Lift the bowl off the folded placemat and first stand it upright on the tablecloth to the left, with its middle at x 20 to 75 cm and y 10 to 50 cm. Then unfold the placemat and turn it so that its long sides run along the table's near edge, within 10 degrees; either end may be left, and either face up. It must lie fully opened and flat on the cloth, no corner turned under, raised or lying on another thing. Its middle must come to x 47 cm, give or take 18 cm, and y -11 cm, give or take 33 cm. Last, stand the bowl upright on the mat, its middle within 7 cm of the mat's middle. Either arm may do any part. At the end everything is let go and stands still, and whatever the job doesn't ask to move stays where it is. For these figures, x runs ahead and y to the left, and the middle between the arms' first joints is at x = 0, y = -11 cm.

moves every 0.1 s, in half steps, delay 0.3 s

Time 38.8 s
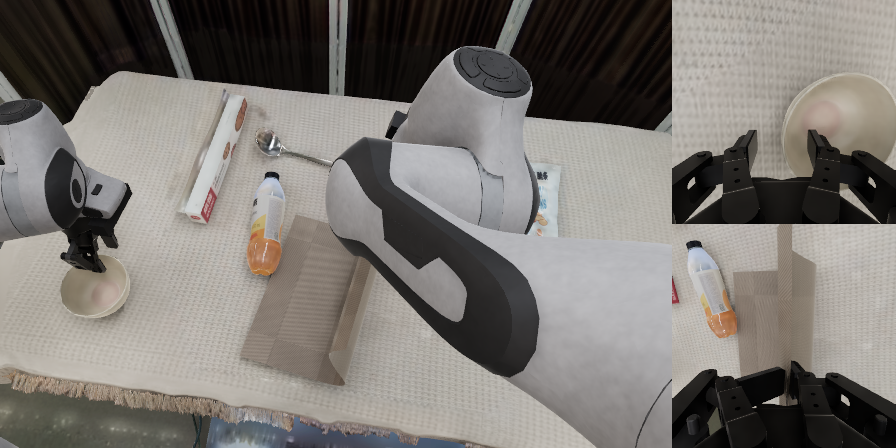C564 R515659326477597503593523471000e554548219 L394704337498598480485480403045e424558272

R571550470511496509500
R575556471513496508500
R565548475511496507500
R567554474511496505500
R567560474509496507500
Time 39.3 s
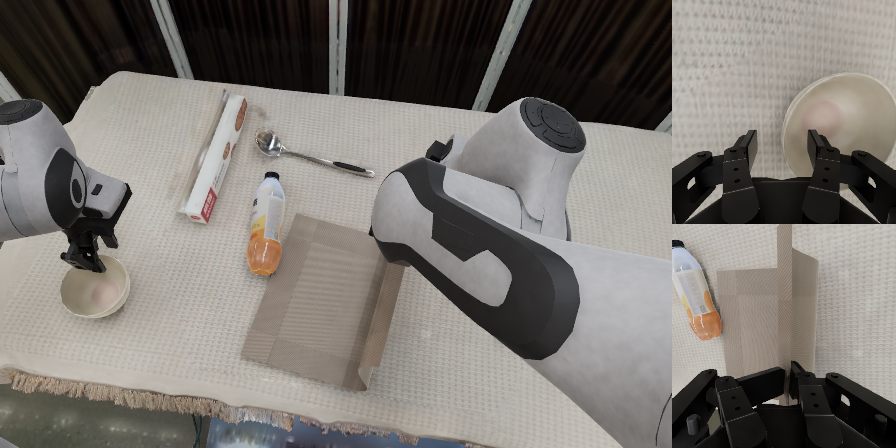C564 R525668323470595506591531472000e556548219 L394704337498598480485480403045e424558272

R573570476509496507500
R564562479508496503500
R566566479506496503500
R566568479506496503500
R574574478509494505500
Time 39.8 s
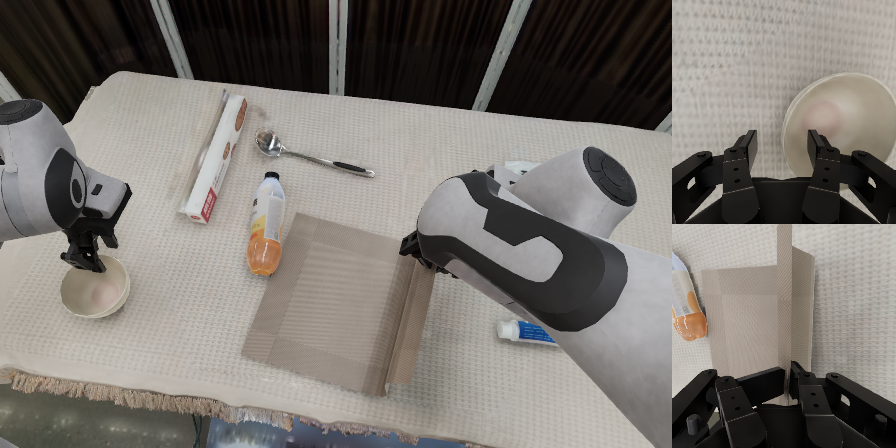C564 R535676319463593509588538472000e558548220 L394704337498598480485480403045e424558272

R566564481506496501500
R570568478506496501500
R570570478506496501500
R573576476506496503500
R562564479504496501500
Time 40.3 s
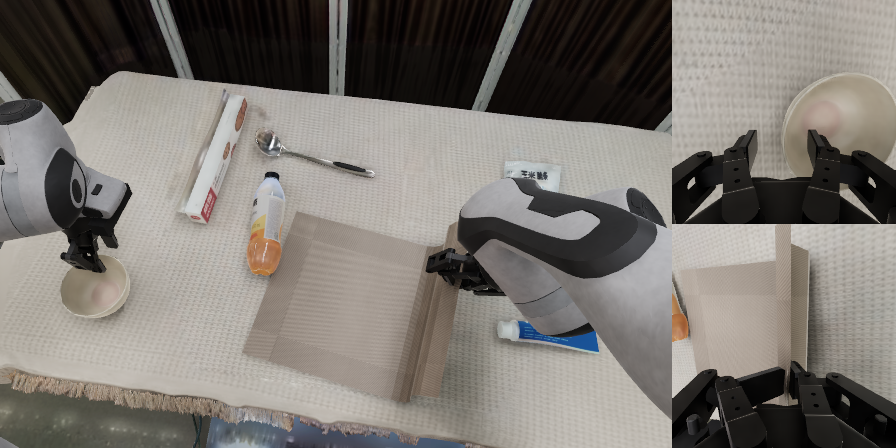C564 R546688316458590511586544473000e559549229 L394704337498598480485480403045e424558272

R560564481504496501500
R555562486505494503500
R553562487505494505500
R554566484503494506500
R543550488503494504530
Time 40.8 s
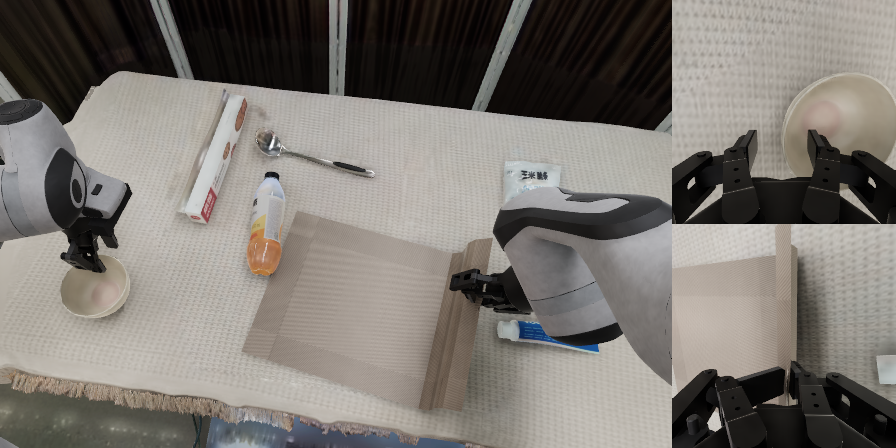C564 R556698313455588513584547474000e560551238 L394704337498598480485480403045e424558272

R527536490502494502530
R513520494502496502527
R503508495504496499516
R503504495504494499500
R503504494504494499500
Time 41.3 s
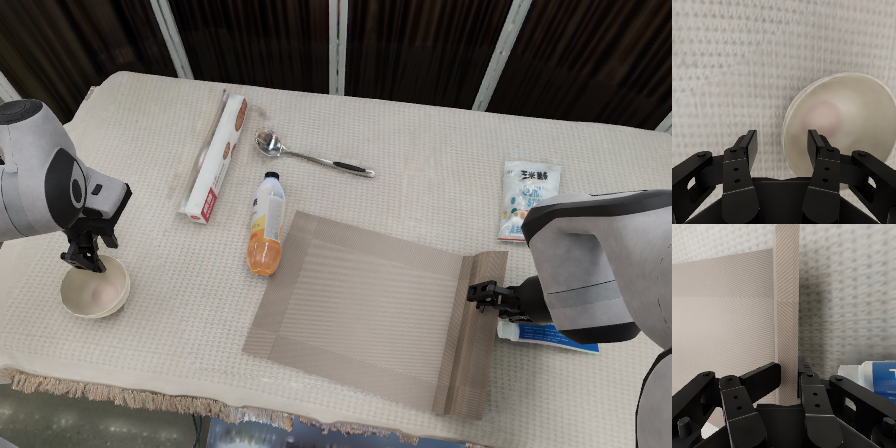C564 R564706311452587514583550474014e562555247 L394704337498598480485480403045e424558272

R503504494
R503504492
R501504492
R499504492
R497502494
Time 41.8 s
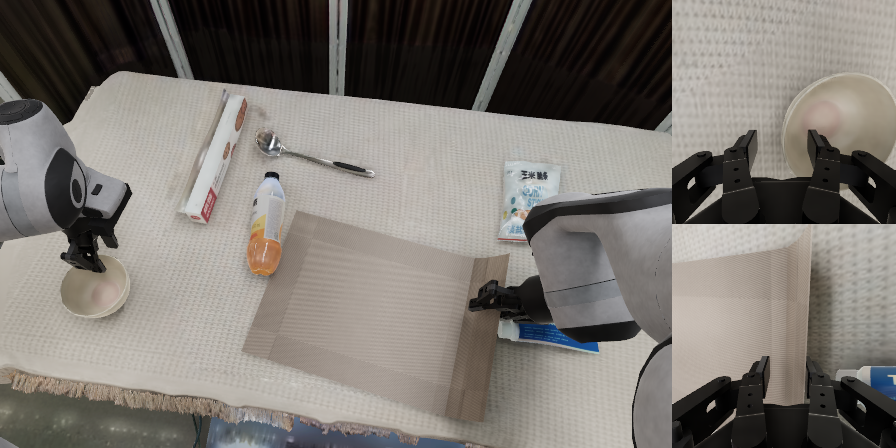C564 R564707312452587514583550476030e562555248 L394704337498598480485480403045e424558272

R495500495
R511490494
R525478490
R539466489499500496500
R546456485499500494500
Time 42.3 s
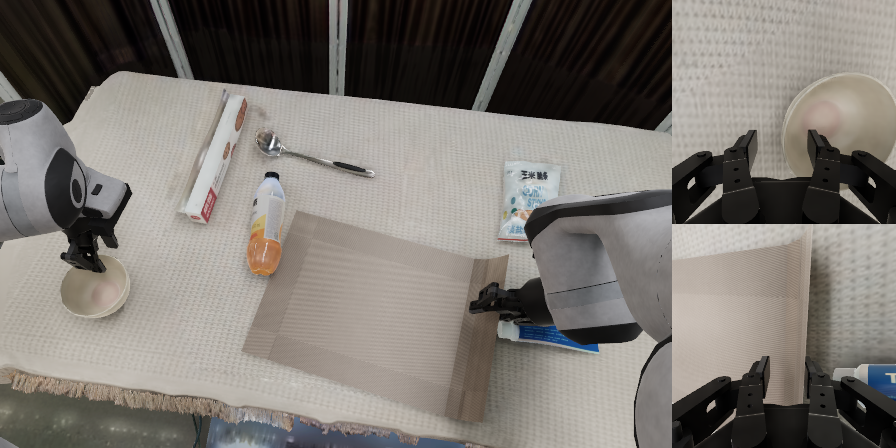C564 R564707311452587514583550477030e563555248 L394704337498598480485480403045e424558272

R542444486496500482500
R534436485492502475500
R522436487490502469500
R513438490491502467500
R503454492496502474500
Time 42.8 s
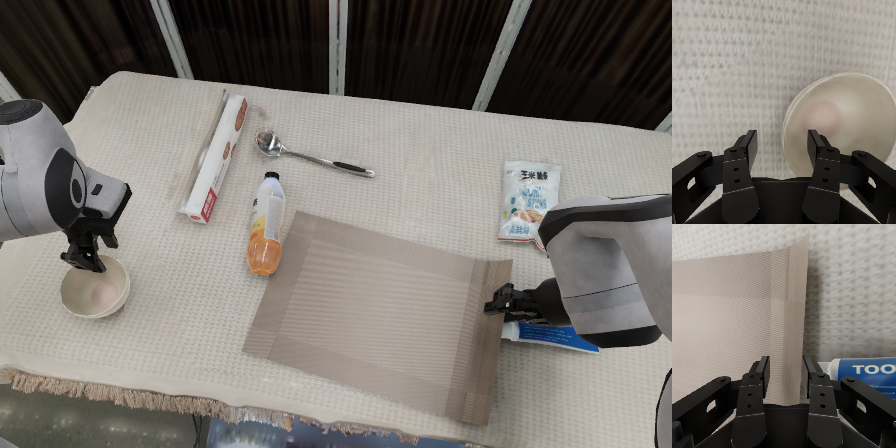C564 R571705310455589512586546477030e564554245 L394704337498598480485480403045e424558272

R497468494500502484500
R495482495501502490500
R499488496499502492500
R502490498499502492500
R502488500499502492500
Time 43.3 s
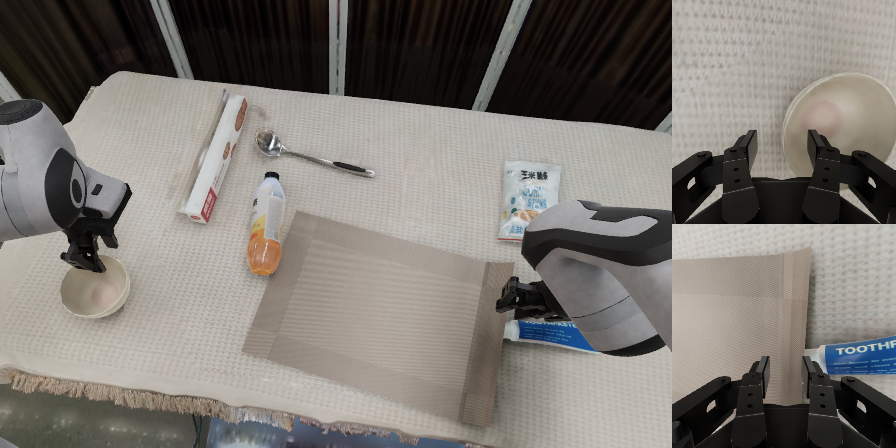C564 R573698309467594509591534476030e563551235 L394704337498598480485480403045e424558272

R500488500501504494500
R498490500
R498492498
R501496496
R504500497
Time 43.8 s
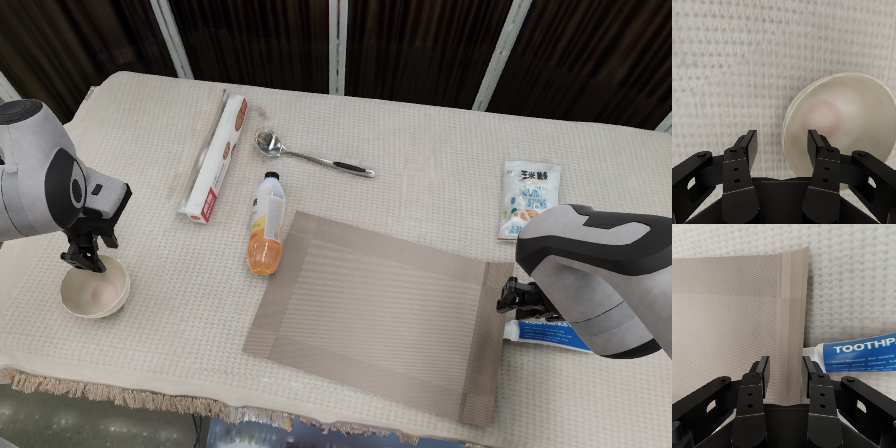C564 R574697308470595508592531476030e563550234 L394704337498598480485480403045e424558272

R504502499
hold
hold
hold
hold
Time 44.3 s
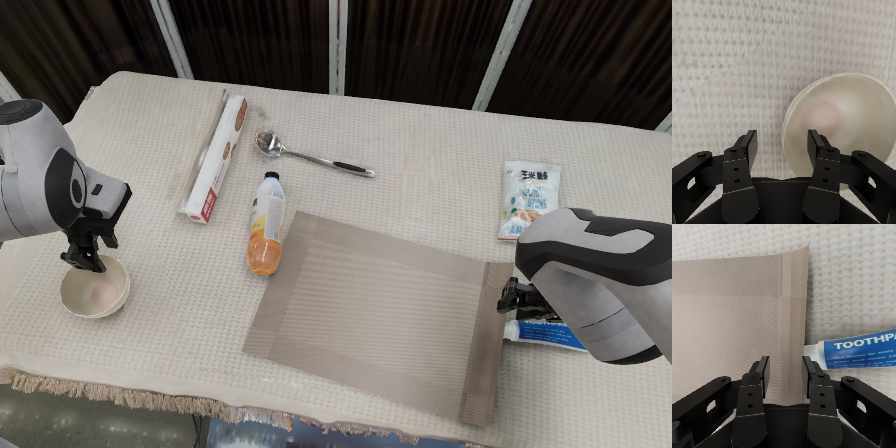C564 R573696308470595509591531474030e563550232 L394704337498598480485480403045e424558272

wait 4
R492512489494500489470
R486520476493500477470
R474530459489502463473
R462536447488504455487
R460536447489504461500
R465534452494504469500
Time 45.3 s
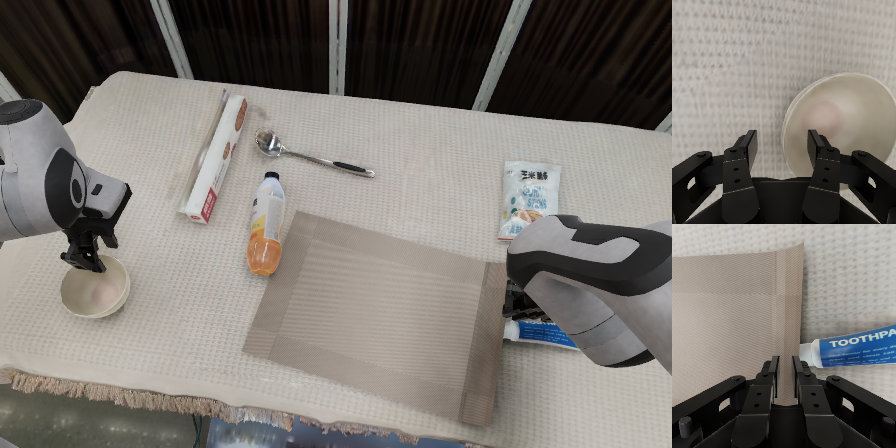C564 R574698307477597507593524474007e562550232 L394704337498598480485480403045e424558272

R481534468498504482500
R499534482499504490499
R511528492
R516530498
R514532500
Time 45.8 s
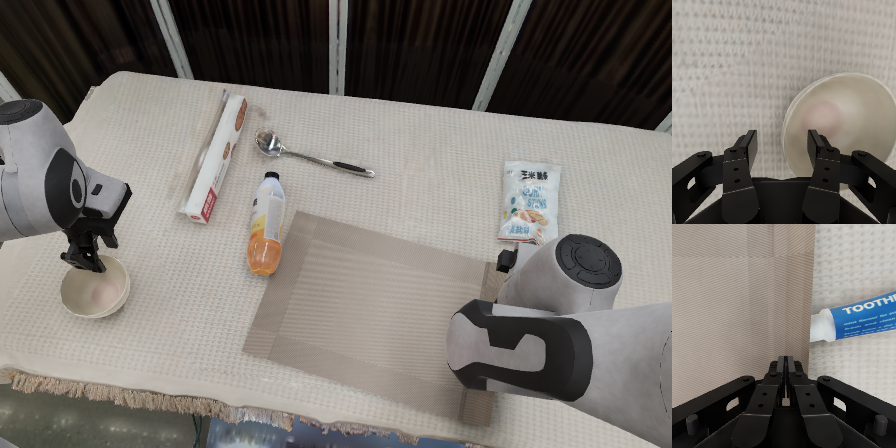C564 R566703299499600501596502473001e560550232 L394704337498598480485480403045e424558272

R512526502
R510526503
R511524505
R513524504
R515522504
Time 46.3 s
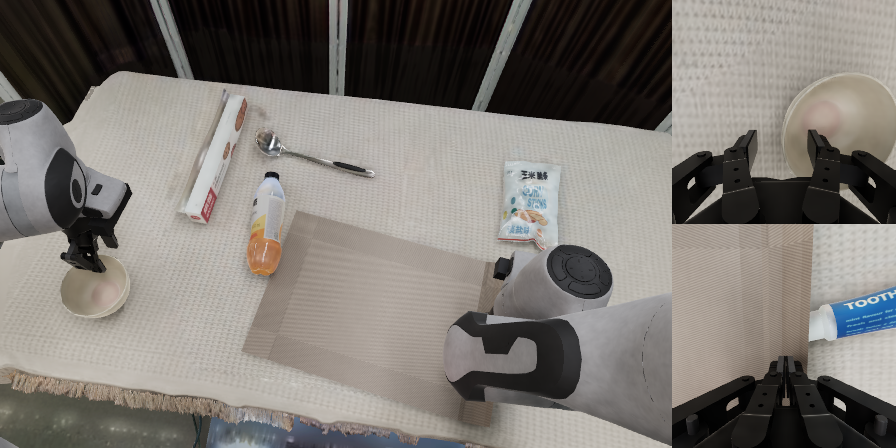C564 R567707298500600501596500472001e560551237 L394704337498598480485480403045e424558272

R515522506
R517522504
R517520504
R515518504
R515514504
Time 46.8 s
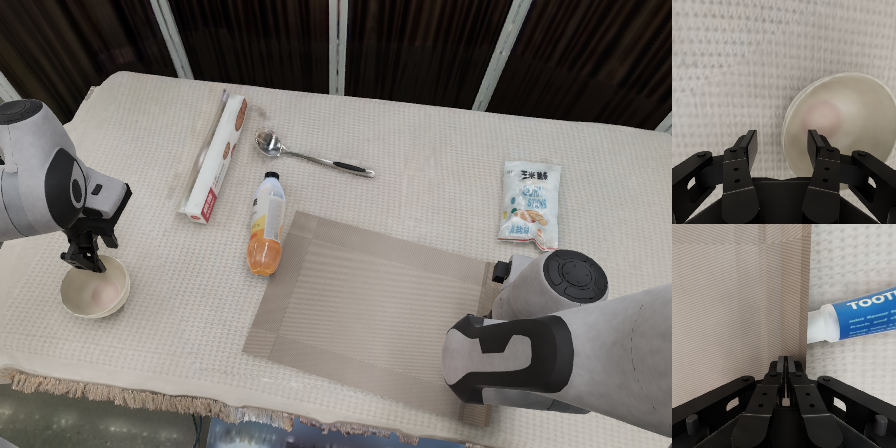C564 R567710297501600501596500472001e560552240 L394704337498598480485480403045e424558272

R513512504
R513510504
R511510505
R511510505
R508508503
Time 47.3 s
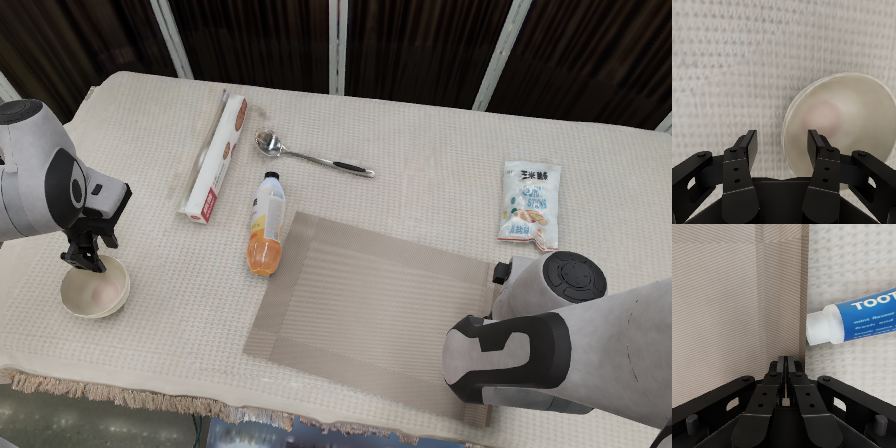C564 R568711297501600501596499472001e560553242 L394704337498598480485480403045e424558272

R505504503
hold
hold
R496496501
R498496500
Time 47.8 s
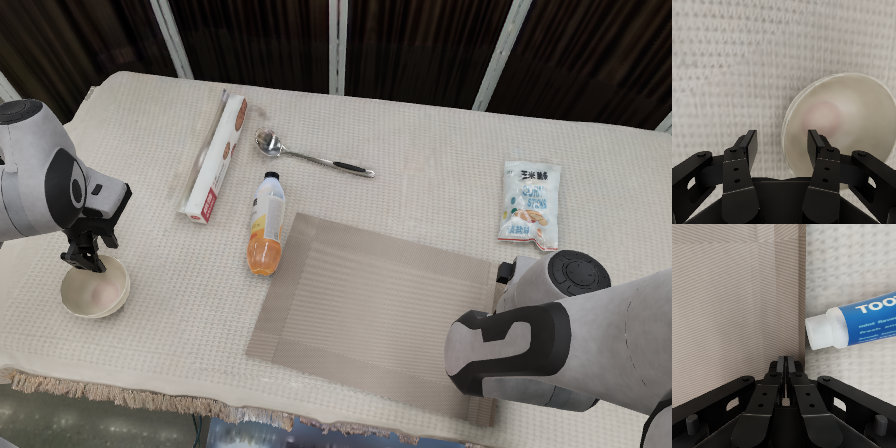C564 R569713298500600500596500471001e561553244 L394704337498598480485480403045e424558272

R498496498
R498496498
R498496498
R498496498
R498496498
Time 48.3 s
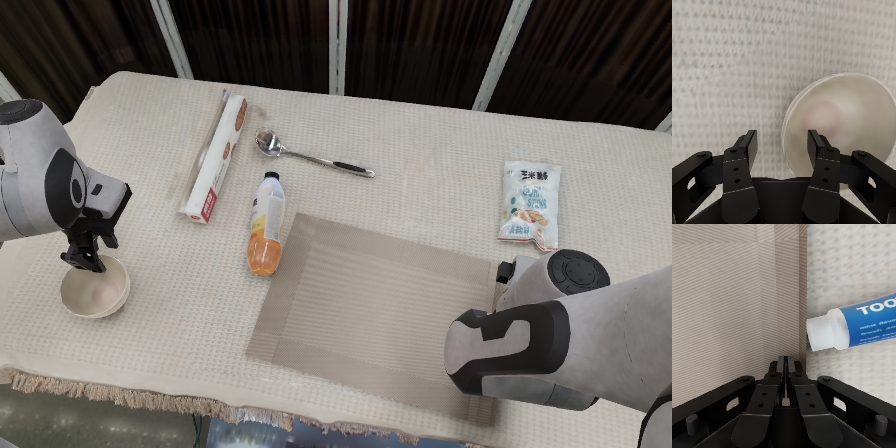C564 R569713298500600500596500471001e561554244 L394704337498598480485480403045e424558272

R498496498
R494500501
R492502501
R490506501
R490510499
R492514499
R492518499
R494518497
R497516496
R499514496
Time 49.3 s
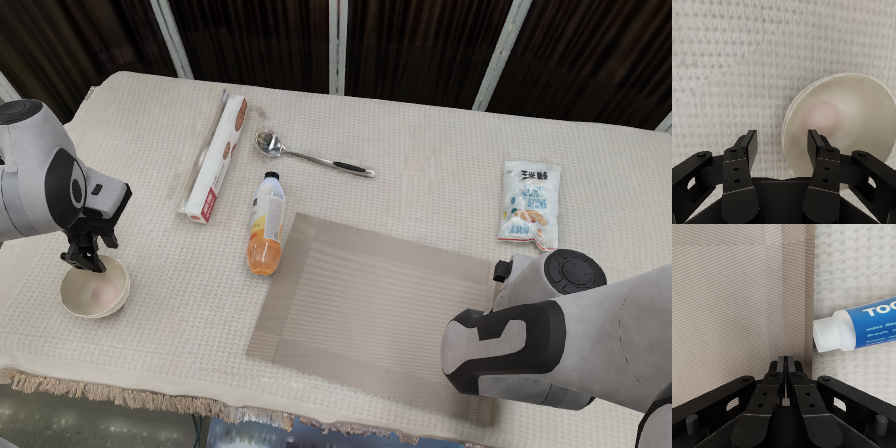C564 R568713299500600501596500471001e560554245 L394704337498598480485480403045e424558272

R500512498
R500512498
R500510498
R500508500
R498506500
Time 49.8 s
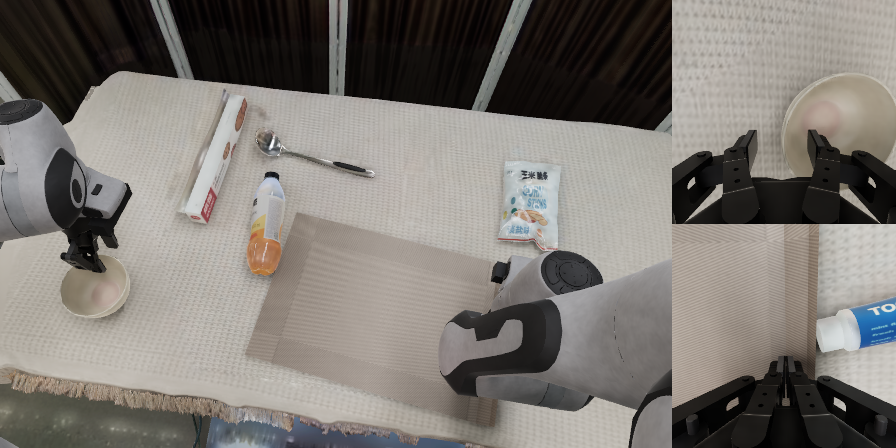C564 R567713298500600501596500471001e560554246 L394704337498598480485480403045e424558272

R498504500
hold
hold
hold
hold
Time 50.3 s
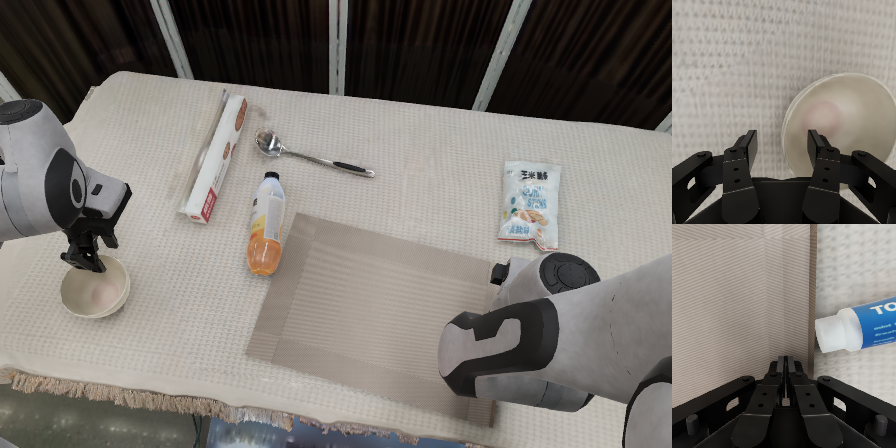C564 R568715298500600500596500471001e560555247 L394704337498598480485480403045e424558272

hold
hold
hold
hold
hold
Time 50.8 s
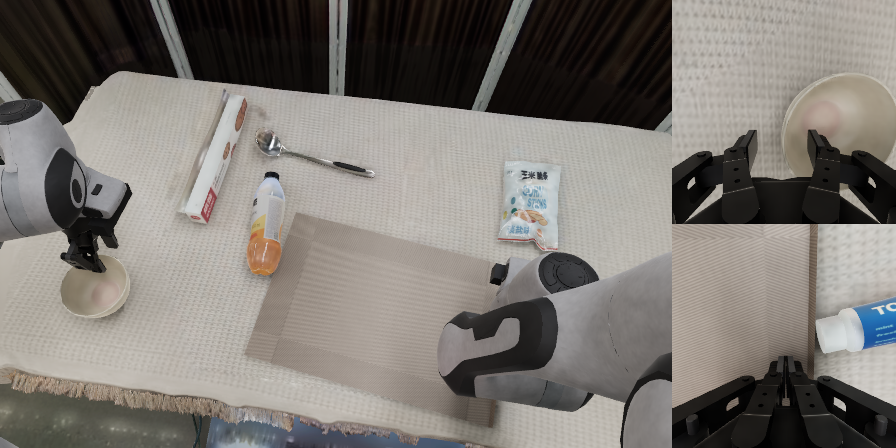C564 R567715298500600500596500472001e560555247 L394704337498598480485480403045e424558272

hold
hold
R498500500
R496500503
R494500503
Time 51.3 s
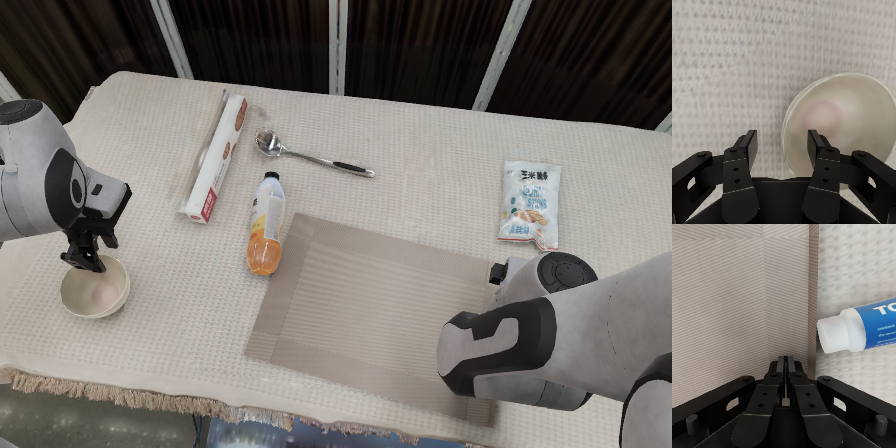C564 R567715298500600500596500471001e560555247 L394704337498598480485480403045e424558272

R492500503
R494500501
R496500501
hold
hold
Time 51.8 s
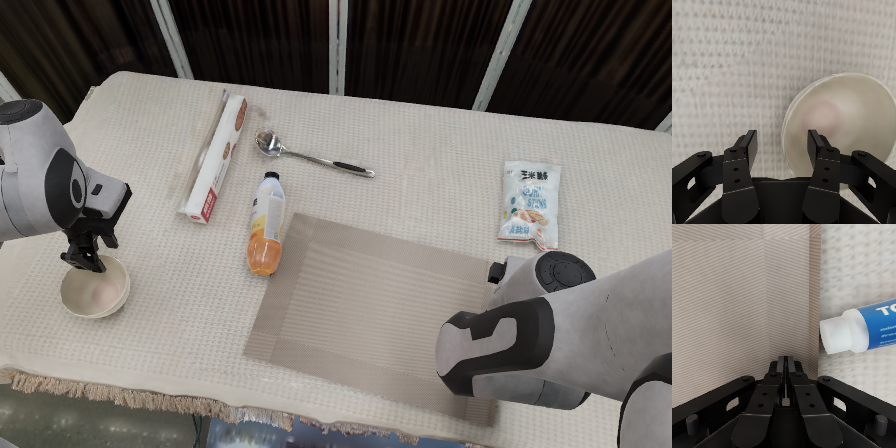C564 R567715299500600501596500471001e560555248 L394704337498598480485480403045e424558272

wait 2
R502488498
R506478497
R519476493
R531476490
R531482488
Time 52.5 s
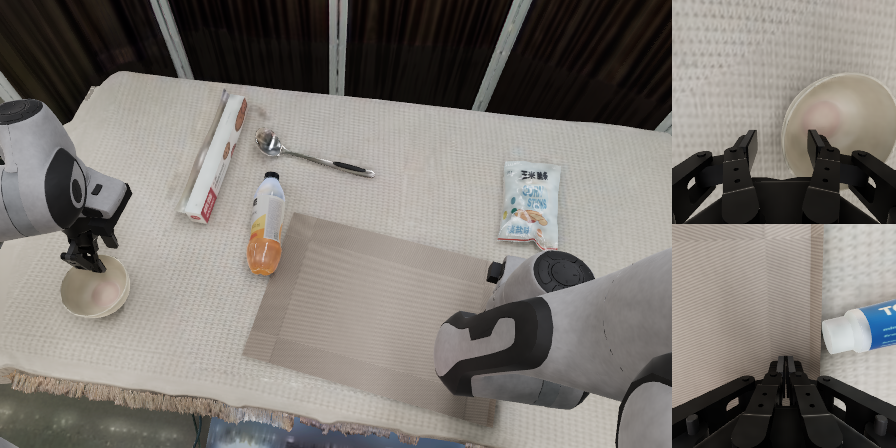C564 R566715299500600500596500471001e560555247 L394704337498598480485480403045e424558272

R527488488
R519494489
R517500490502494502499
R513504490502494502499 L500500500502500500460
R509506491502494502499 L500500500502500500460
